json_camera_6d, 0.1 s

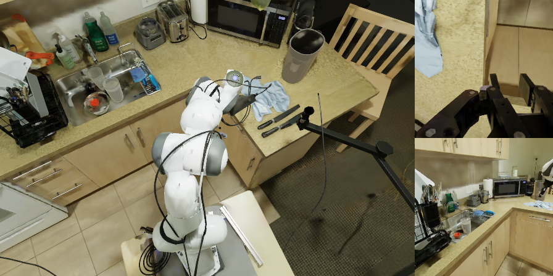R 100 -200 1354, -1 8 100, -84 55 -5, 30. Camera 1306, 0 -46 -89
{"arm": {"position": [0.100, -0.200, 1.354], "rotation": [0.550, 0.833, -0.059, -0.835, 0.548, -0.051], "gripper": 0.030}}

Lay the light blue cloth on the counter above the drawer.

{"arm": {"position": [0.029, -0.146, 1.304], "rotation": [0.503, 0.855, -0.124, -0.860, 0.483, -0.164], "gripper": 0.030}}
